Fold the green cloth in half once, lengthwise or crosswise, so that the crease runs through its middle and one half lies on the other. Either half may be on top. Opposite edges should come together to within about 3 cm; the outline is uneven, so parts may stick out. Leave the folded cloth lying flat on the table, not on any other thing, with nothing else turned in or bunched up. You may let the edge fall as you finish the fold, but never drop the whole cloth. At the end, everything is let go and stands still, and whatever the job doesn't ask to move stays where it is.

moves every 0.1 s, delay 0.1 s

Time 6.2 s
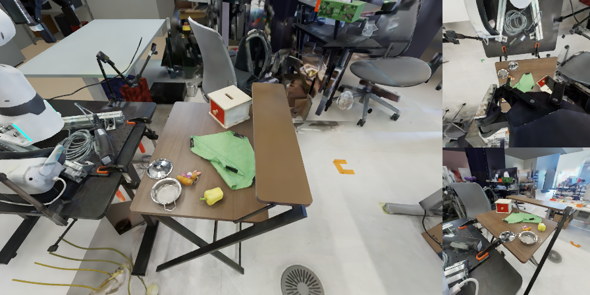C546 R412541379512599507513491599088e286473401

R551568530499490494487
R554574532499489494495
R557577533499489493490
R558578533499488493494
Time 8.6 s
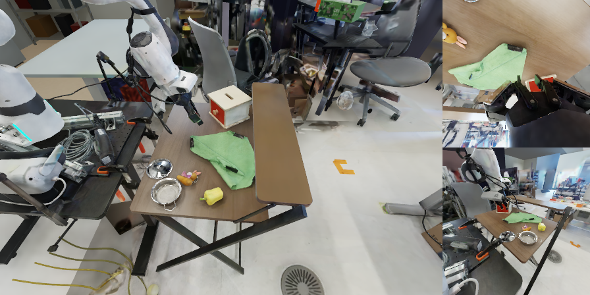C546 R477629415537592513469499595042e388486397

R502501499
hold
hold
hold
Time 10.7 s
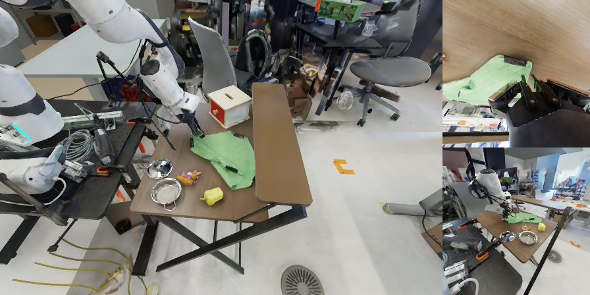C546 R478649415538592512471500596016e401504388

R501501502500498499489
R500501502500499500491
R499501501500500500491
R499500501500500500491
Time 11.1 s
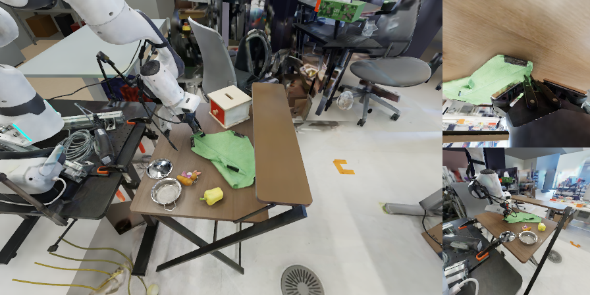C546 R479649415539591512469500595008e401505388

hold
hold
hold
R498500499
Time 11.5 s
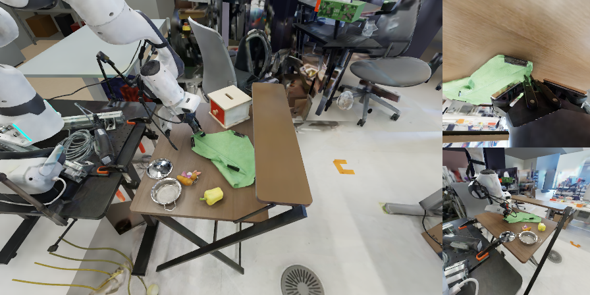C546 R479649416539591513469500595008e401505388

R498500499
R498500499
R498500499
R498500499
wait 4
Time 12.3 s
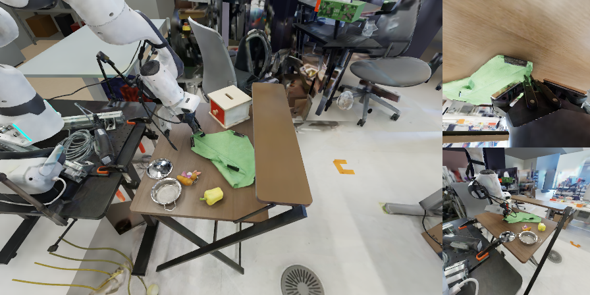C546 R478649416539591512470500595008e401504388

R500495500502500502491
R500490500503499504491
R501478499508497509491
R502464499511496513491
R506450499515497516491
R510439501517497517491
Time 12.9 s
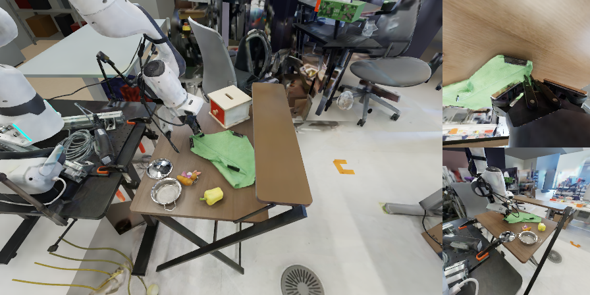C546 R478647414530593520467491594009e398499390

R517431500520499519491
R521430496521500522491
R525433492523504524491
R528437491524508524491
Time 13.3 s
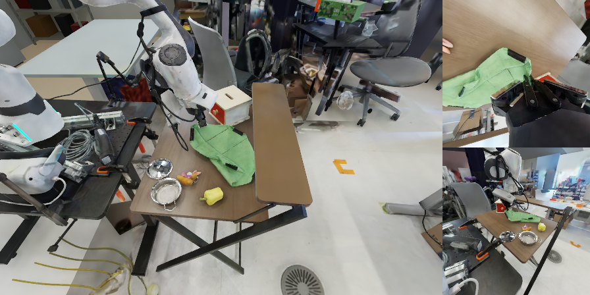C546 R482629412511592538471466590009e391489392

R529446493525512523491
R529454494526515522491
R531473481524515519491
R534488469522515515491
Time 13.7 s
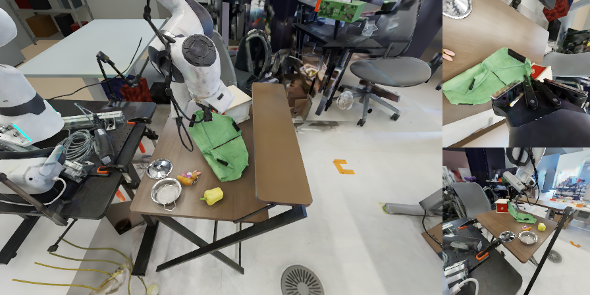C546 R486612407497582557494443582009e391490386

R536501457519511510491
R537508450516508507491
R536516452513504504491
R536520456511502502491
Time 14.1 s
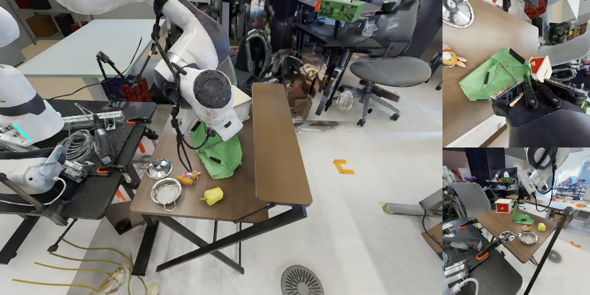C546 R492613391496573568512432573009e396501376

R533526466508500501491
R530531472507499500491
R526532479505499499491
R522531482504499499491
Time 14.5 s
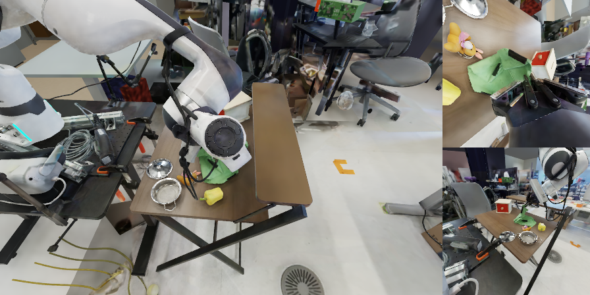C546 R498622378497569573516429568009e401517368

R519525480501499498491
R518518478500498497491
R516511477498498495491
R514507476496497494491
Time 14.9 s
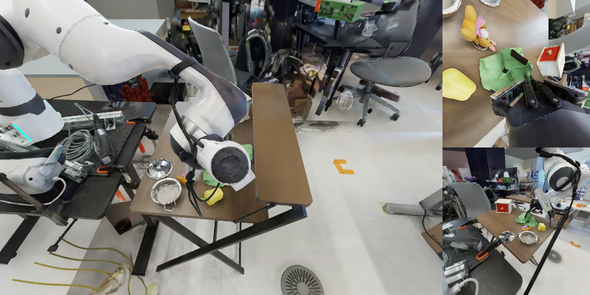C546 R501631371498569572516429569008e403530365

R511507479495497494491
R511506484495497493491
R511503491496497493491
R510500497498497494491
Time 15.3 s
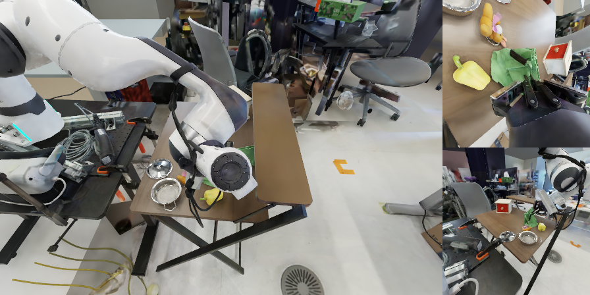C546 R502634365499573568515433572008e403533364

R508499500499497495491
R507499501500497495491
R507499502500497496491
R507499502500497496491
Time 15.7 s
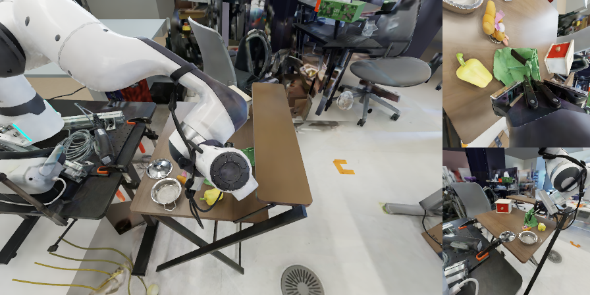C546 R502634364500574567514433573008e403533364

R507499502500498496491
R506500502500498497491
R505500503
R503500502
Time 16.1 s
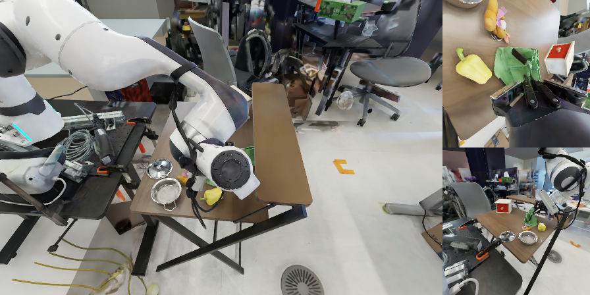C546 R503634364501574567510433574008e403533364

R502500501
hold
hold
hold
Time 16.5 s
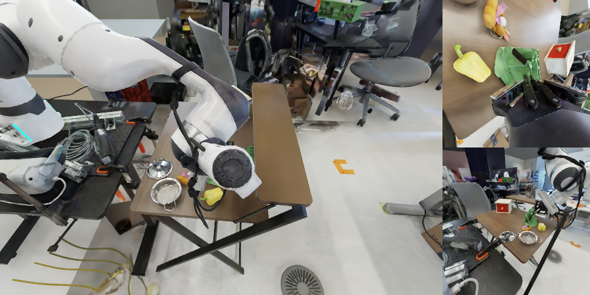C546 R504634364501574567509433574008e403534364

hold
hold
R498499501
R498499501
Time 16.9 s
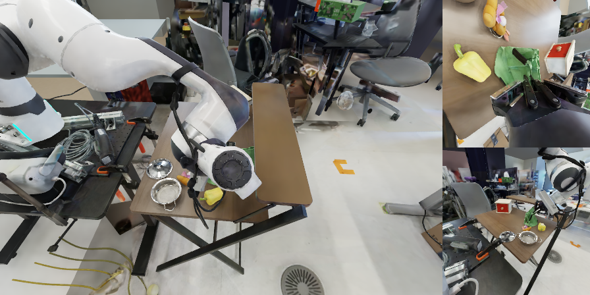C546 R504634364502574567509433574008e403534364

R498499501
R498499501
hold
hold
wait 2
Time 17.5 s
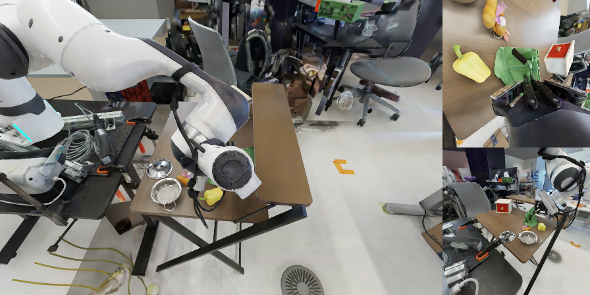C546 R504634364501574567509433574008e403534364

hold
hold
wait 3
R500498503500501500491
R500496507500503500491
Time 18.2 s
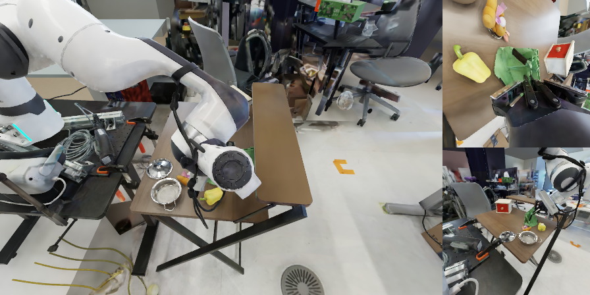C546 R504634364501574567509433573008e403534364

R499492515500505500491
R498490522499507501491
R498489527498509501491
R496489530498510501491
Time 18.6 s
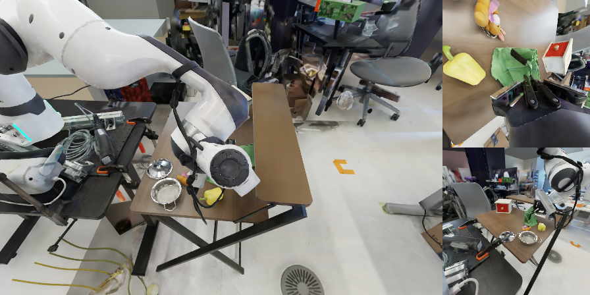C546 R505633368504573568511432572008e403531366

R494490531498511501491
R492490531499512502491
R491491527499511502491
R491492523499509502491
